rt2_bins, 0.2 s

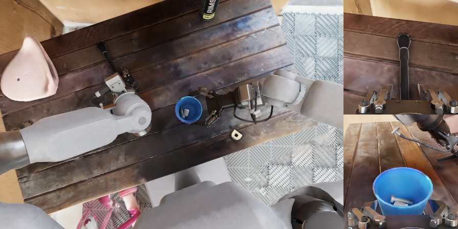R 302 -90 50, 14 84 -52, 99 -16 0, 88. L 528 104 11, 69 13 -71, 19 -98 0, 43. Camera 239 -29 800, 9 -1 -100, -33 -94 -2

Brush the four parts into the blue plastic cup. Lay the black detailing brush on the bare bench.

0 128 128 128 128 128 128 0 128 128 125 128 128 128 134
